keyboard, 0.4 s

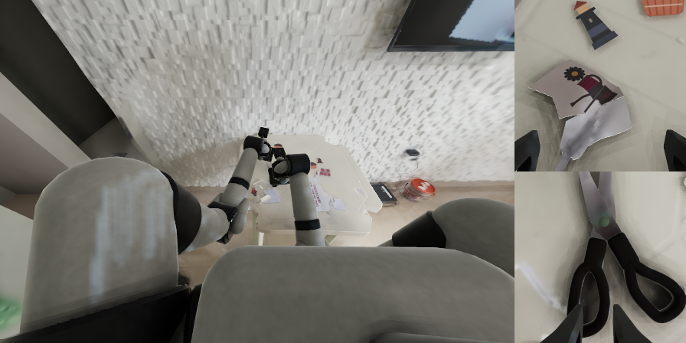R 90 509 442, -9 85 52, 99 1 15, 18. L 27 508 609, 18 72 67, 96 3 -29, 75. Base. Camera 549, 0 72 69, 100 0 0

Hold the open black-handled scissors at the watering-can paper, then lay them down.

R> f6 w4 k1 e1 L> d1 f6 w4
